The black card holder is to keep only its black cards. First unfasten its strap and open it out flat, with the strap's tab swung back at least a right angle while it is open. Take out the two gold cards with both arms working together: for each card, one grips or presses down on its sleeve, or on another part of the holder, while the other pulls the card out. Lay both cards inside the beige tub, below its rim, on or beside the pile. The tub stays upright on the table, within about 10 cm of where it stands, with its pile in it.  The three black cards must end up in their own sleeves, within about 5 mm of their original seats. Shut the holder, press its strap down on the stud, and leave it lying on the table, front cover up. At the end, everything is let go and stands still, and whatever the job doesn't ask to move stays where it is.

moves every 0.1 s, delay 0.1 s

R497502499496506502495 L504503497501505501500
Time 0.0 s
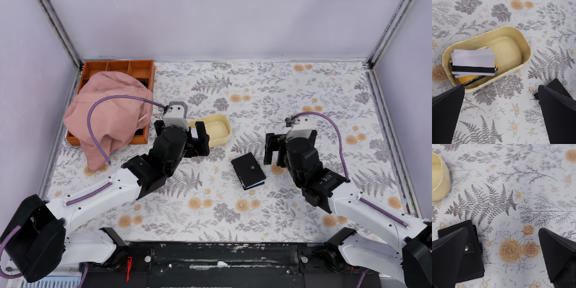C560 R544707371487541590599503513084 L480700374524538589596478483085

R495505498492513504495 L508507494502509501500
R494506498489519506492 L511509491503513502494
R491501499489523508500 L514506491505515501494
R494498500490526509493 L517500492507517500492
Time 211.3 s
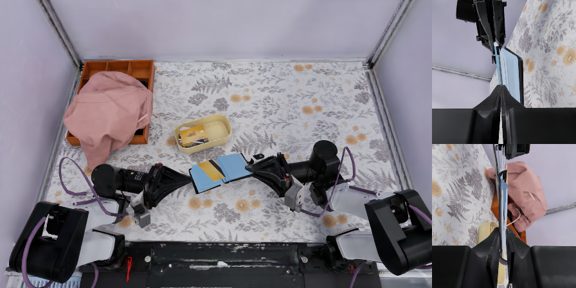C560 R517697341401502486493408538008 L481693333598500480492592462000

R502495488504494502492 L492514505487492501500
R501492488507494503492 L492514506487491501500
R501492489507494503492 L494512507488492501500
R501493490506494502493 L497507508492493500500
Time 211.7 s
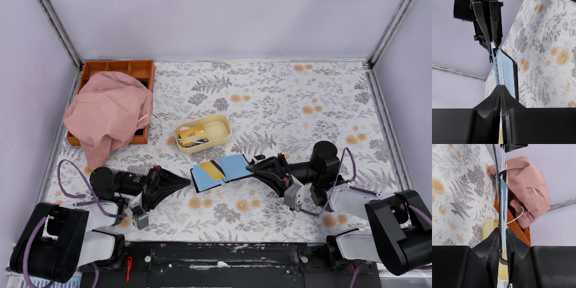C560 R517698341401502487492409540008 L479695332598500481492590458000

R501494492505495501493 L499503508494494499500
R501496495503497501493 L499501507497495499500
L499500507499495499500
R500502502 L500499506500496499500
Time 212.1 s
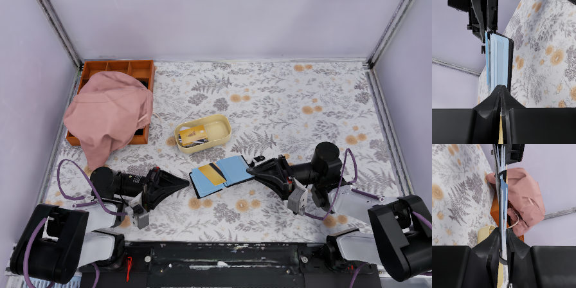C560 R518695338402501482492406535008 L479696333599500484492588452000

R500503503 L500498504
R500503503 L500498502
R499501502
hold
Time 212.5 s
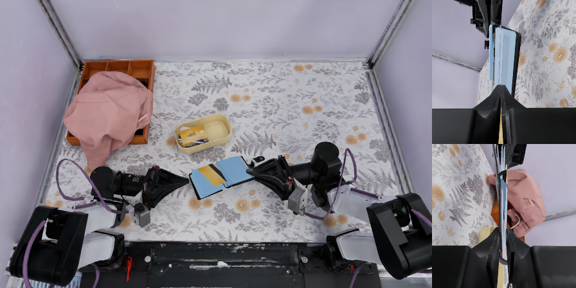C560 R517696338402501481492407535008 L479696334599499488495587451000

hold
R500500503
R500500503
R500500502
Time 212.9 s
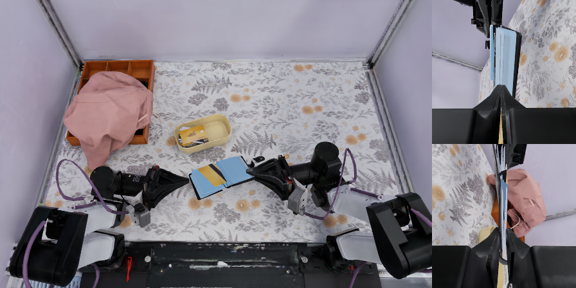C560 R517696338402501481492407535008 L479696334599499488495587452000

hold
hold
L501498502501498502514
L501495506502495504508
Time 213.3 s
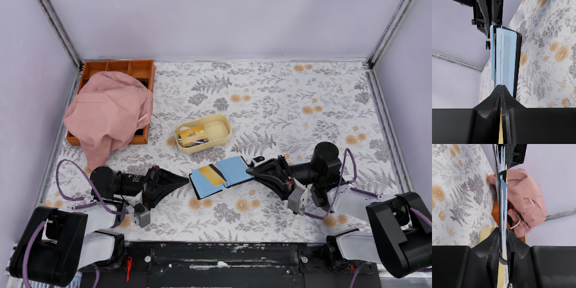C560 R517696338402501481492407536008 L478696334599499488495588452001

L502493509503492506512
L503494513503489507500
L504505515497488510506
L504513514494488512500
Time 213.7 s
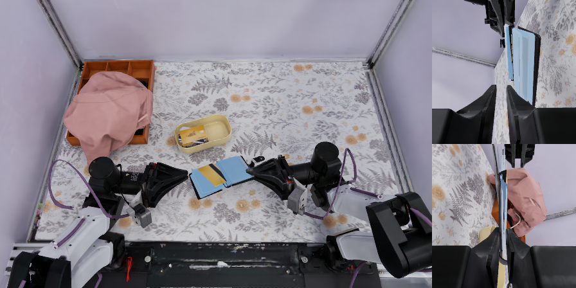C560 R517696338402501482492407536008 L479690337600501495497592461013

L504516514493489513500
L504515513494490512500
L505511512497491511500
L506506512499491510500
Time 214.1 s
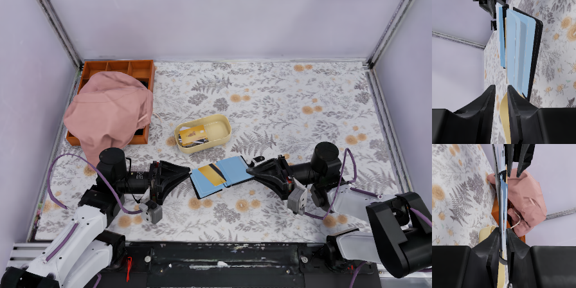C560 R517696338402501482492407536008 L480695340599512505492589455015

L505500510501494507500
L505496510502494506500
L505494511502494506500
L507492509502495505500
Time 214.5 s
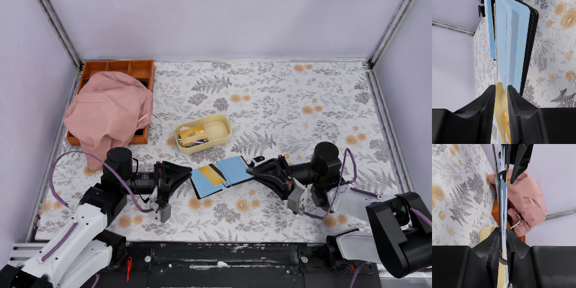C560 R517696338402501482492407536008 L481698342597522512487587452015

L506492507503497503500
L505494505
L505495503
L506495501
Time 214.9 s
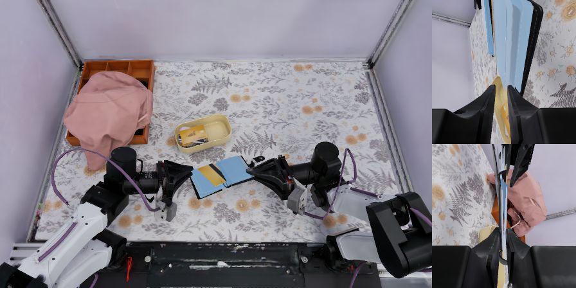C560 R517696338402501482492407536008 L481699343595526516485586452015

L506494501502502498500
L506494501501502498500
L505493501501502498500
L505493500502502497500
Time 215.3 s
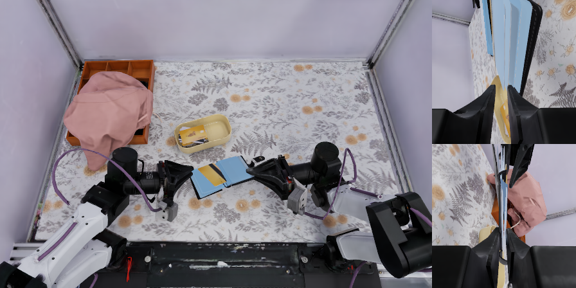C560 R517696338402501482492407536008 L482700343595527516484586452015

L505492500502502497500
L505492500502502497500
L505493500502502498500
L505494499502502498500
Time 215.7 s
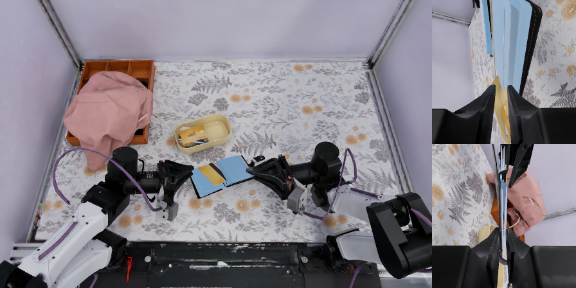C560 R518696339402501482492407535008 L482699343595526516485587452015

L504494499
L503495499
L502496499
L502496499
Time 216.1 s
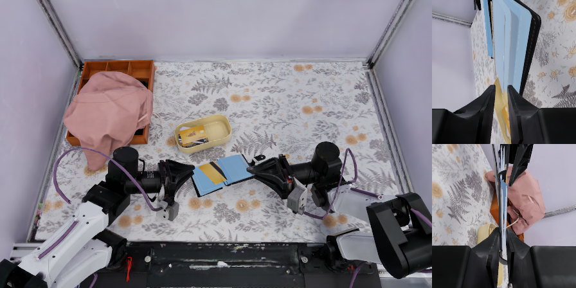C560 R518696339401501483493407535008 L482699344595525516485587452015

L502496499
L501497499
L501497499
L501497499
L501497499
L501497499
L501497499
L501497499
L501497499
L498496499
L495494499
L496491500
L497488501
L498487505
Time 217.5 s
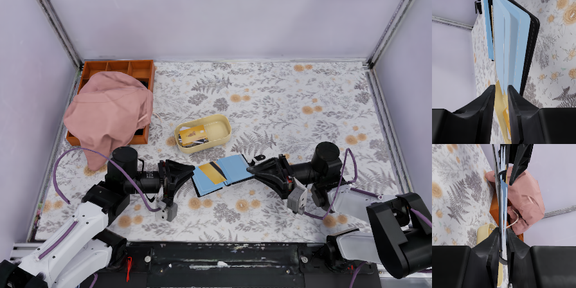C560 R518696339401501483493407535008 L483698343596524514485587453015

L498485508
L497492508499497501500
R501500503 L494503507496496503500
R501499504 L496511506494495504500
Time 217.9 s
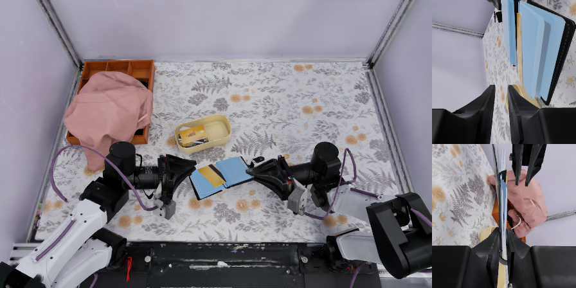C560 R517696338402501481492407536008 L484691343597520511486590459015

R501499504 L498512506494495504500
R501499504 L498512507494494504500
R501499504 L496512507494494504500
R501499504 L494512508494493504500
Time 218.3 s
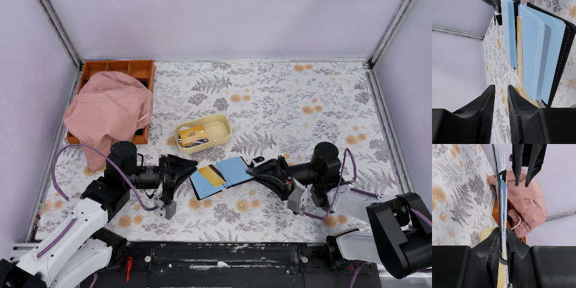C560 R517696338402501481492407536008 L485691343598519510486590459015

R501499503 L493513509493492505500
R501499503 L493513508493492505500
R500499502 L493514508493492505500
R500499502 L493513507493493504500
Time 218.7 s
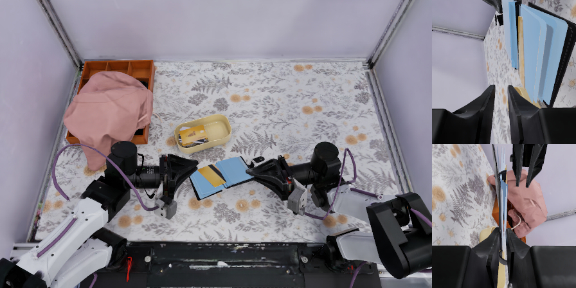C560 R517696338402501481492407536008 L485691343597520511486590459015

L494511505494494504500
L496508503495496503500
L497505501497498502500
hold
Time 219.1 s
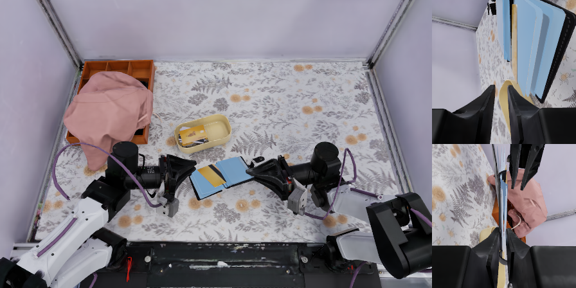C560 R517696338402501481492407536008 L484694345596524515485587453015

hold
L501498500
L501497500
L501497500
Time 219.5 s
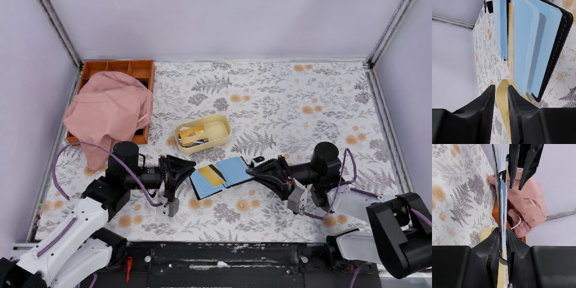C560 R517696338402501481492407536008 L483695344596525515485587453015

L501498500
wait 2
L501501500
L502503499
L502505499
L501507497
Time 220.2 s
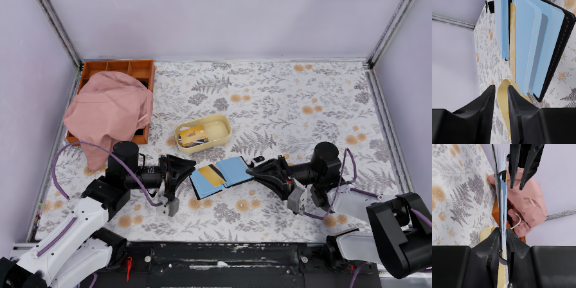C560 R517696338402501481492407536008 L484694345596524515485587453015

L500510497
L499513495
L499514495
L499515495
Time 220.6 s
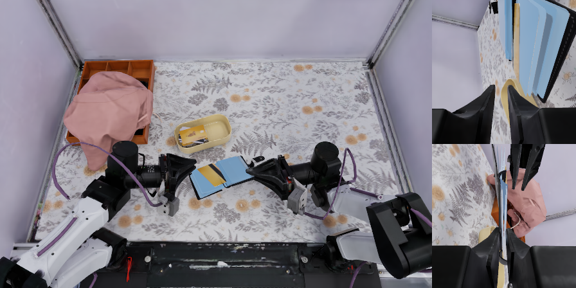C560 R517696338402501481492407535008 L484694345596523515486588455015

L502513496
L505513497
L507514497
L508515499
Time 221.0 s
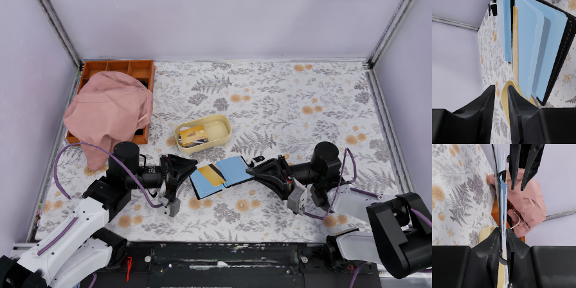C560 R517696338402501481492407535008 L485694345596523514486588456015

L504514499
L504514500
L504514500
L504514499
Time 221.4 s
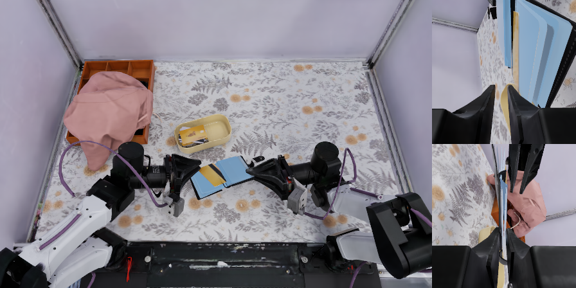C560 R517696338402501481492407535008 L487694345596523514486588455015

L501514498
L499512498
L498514497499498498494
L498515496499497496494
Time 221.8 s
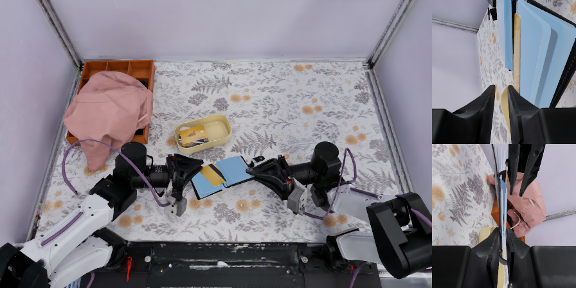C560 R517696338402501481492407535008 L488694345596523515486588455015

L498515495500496493487
L498510496501495492492
L499504497502496493500
L499502498502497495500
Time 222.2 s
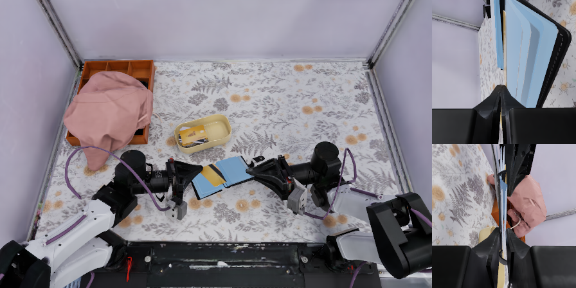C560 R517696338402501481492407536008 L488698345597518517492589455000

L499503498501498497500
L498504498
L498507497
L498509496
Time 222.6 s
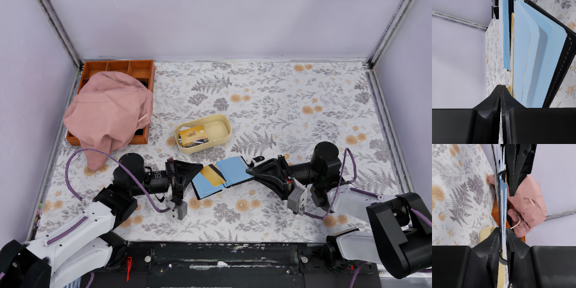C560 R517696338402501481492407536008 L488697345597514519495590457000

L498508497
L499503498
L499503499
L499503499
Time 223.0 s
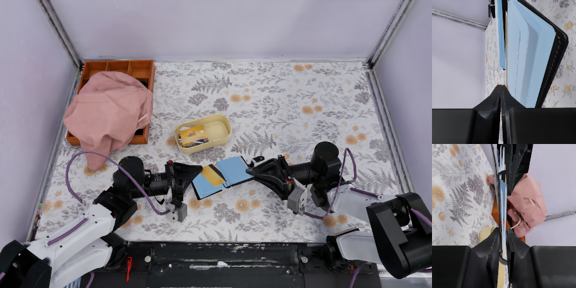C560 R517696338402501481492407536008 L488698344597514520496590457000

L500503499
L500503499
L500503499
L500503499
L500503499
L500502499
L500502499
L500502499
L495499500
L491496500
L490496499498501503514
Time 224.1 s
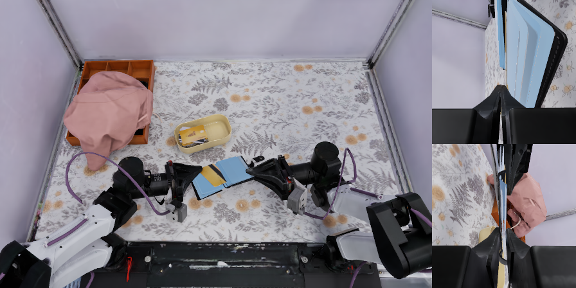C560 R517696338402501481492407536008 L487698344597514520496590456000

L491496499498503505509
L493494498499505507514
L494494498498506508500
L496495497499505506500
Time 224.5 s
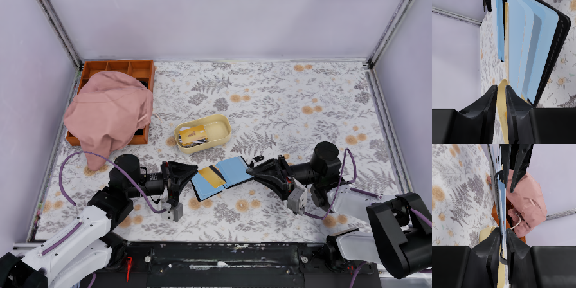C560 R517696338402501481492407536008 L484699344596520519491588453015

L498495496501505503500
L500496496502504501500
L501497496502503500500
L501498496502503500500
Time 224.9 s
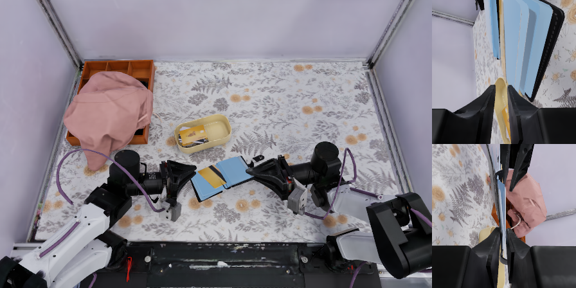C560 R517696338402501481492407536008 L484699344596523518488587453015

L501499496501503500500
L500499497
L500499497
L500499497
L501499497501503500500
L501499497
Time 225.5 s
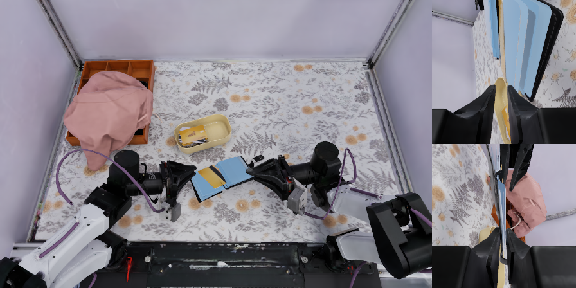C560 R517696338402501481492407536008 L483699343596523518488587453015

L501499497
L501499497
L501499498
hold
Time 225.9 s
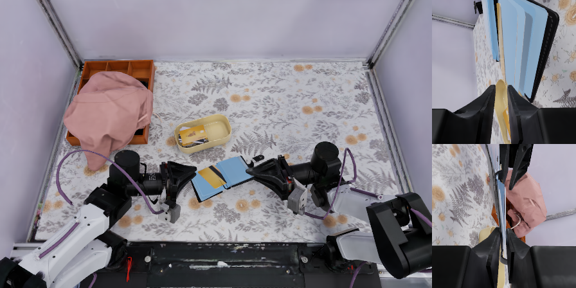C560 R517696338402501481492407536008 L484699343596523516487588454015

hold
hold
hold
hold
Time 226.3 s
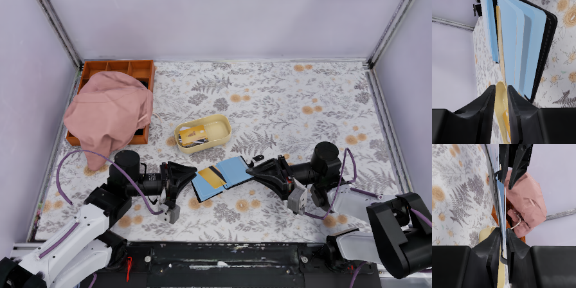C560 R517696338402501481492407536008 L484699342596523515486588454015

L501500502
L503501502
L505501502
L507500502
L508500504
L509499505
L508499506501497499500
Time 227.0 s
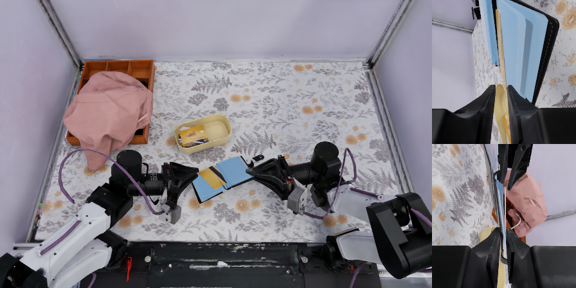C560 R517696338402501481492407536008 L486700342596523513485587454015

L509498506502497499500
L507497505502497498500
L506496503502498498500
R499500497 L505495501502499498486
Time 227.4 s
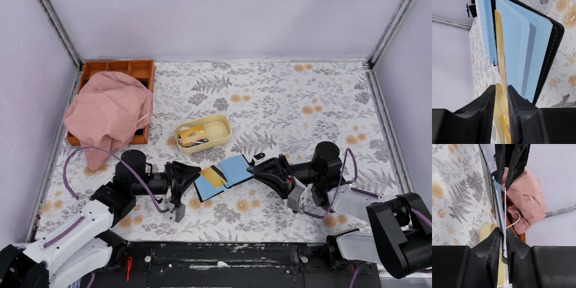C560 R518696339401502483492407536008 L487701343596525515485587452015

R499500497 L505495500502500498486
R499500497 L505494500503500498492
R499501496 L505492500504501497500
R499501496 L505492500504501497500
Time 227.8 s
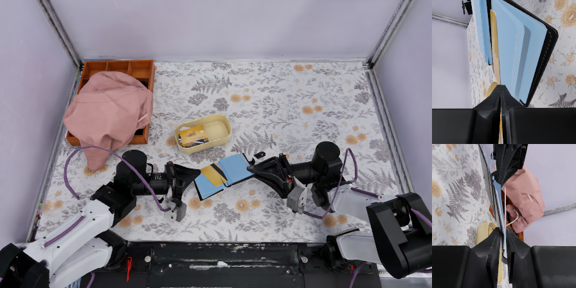C560 R518696340401501484493407535008 L486702344595526516485586451000

R499501496 L505491500504501497500
R499501496 L504491500504501497500
R499501496 L504491500504502498500
R499501496 L504491499504503498500
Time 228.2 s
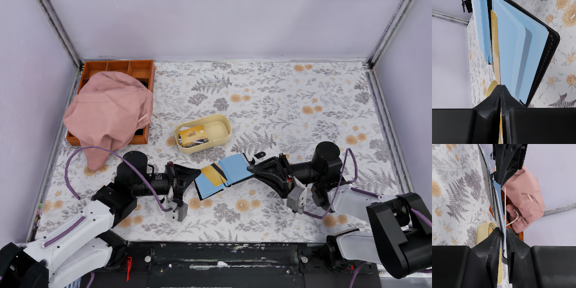C560 R518696340401501484493407535008 L487702344595525518486586450000

R499501496 L504491499504503498500
R499501496 L504491499504503498500
R499501496 L504491499504503498500
R499501496 L504491499504503498500
R499501496 L504491499504503498500
R499501496 L504491499504503498500
R499501496 L503491499504503498500
R499501496 L503491499504502498500
R499501496 L503491499504502498500
R499501496 L503491499504502498500
R499501497 L503491499504502498500
R499501497 L503491499504502498500
R499501497 L499492497504502498500
R499501497 L496493495504502498500
R500501497 L493494494503502498500
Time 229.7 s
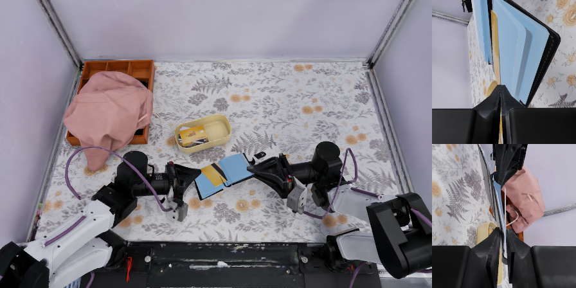C560 R518696340401501484493407535008 L487702344595525518486586451000

R500501497 L492495493503502498500
R500502498 L491500495501501499514
R502502503 L490509500498498502514
R502502505499503499492 L489516502496496503514
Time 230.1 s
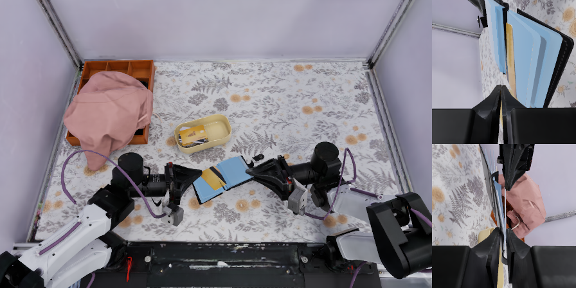C560 R517696338402501480492407535008 L488697340597519512488590457007

R502501505499503499492 L489520503496495504500
R502501505 L488521503496494504500
R502498505502503500492 L488520504496494504500
R501496505503503501492 L489517505497494504500
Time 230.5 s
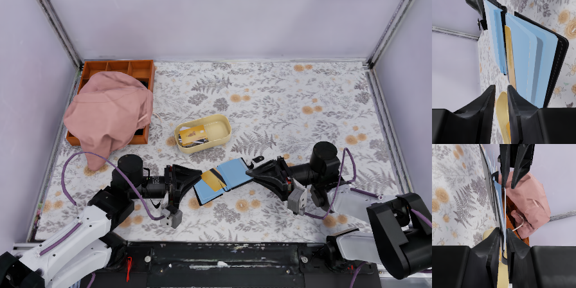C560 R517697337402502480491408537008 L487699339598519511487589457015

R500496504502502501492 L490515506497494504500
R500497503 L490514506496494504500
R501499502 L490515506496493504500
L490515506496493504500
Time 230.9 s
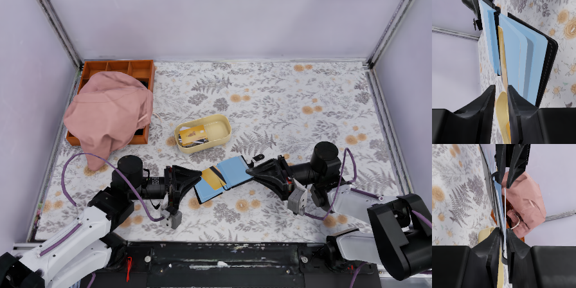C560 R517696338402501481492406534008 L487699339598519511487590458015

R500502501 L489515506496493504500
R500502500 L490515506495494504500
R500502500 L491515505495495504500
L494513503496496504500
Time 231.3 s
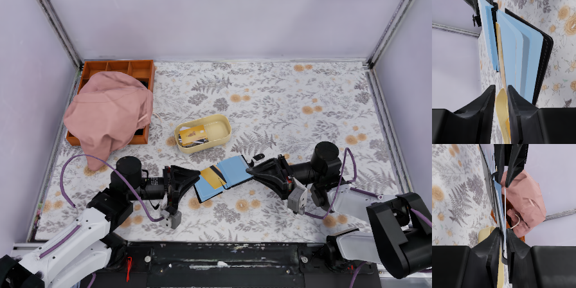C560 R517696338402501481492407536008 L486699340597519514488590457015

L497510501497498503500
L498508499497499502500
L499505498
L500504498
